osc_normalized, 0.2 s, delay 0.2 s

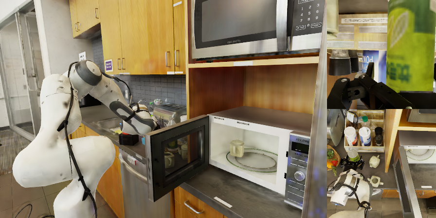R 725 204 115, 90 -32 -31, 33 94 -1, 86. Camera -231 -559 504, 74 65 -19, 65 -76 -4

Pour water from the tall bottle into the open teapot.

[0.000, 0.000, 0.000, 0.000, 0.000, 0.000, -0.90]
